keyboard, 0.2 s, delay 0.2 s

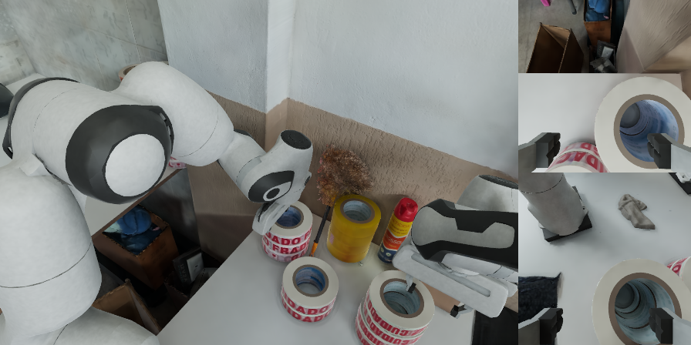R 363 654 350, -17 96 -23, -80 0 60, 77. L 50 693 606, -11 99 9, 58 -1 81, 78. Camera 873, 0 66 75, 100 0 0

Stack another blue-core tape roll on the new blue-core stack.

L> w1
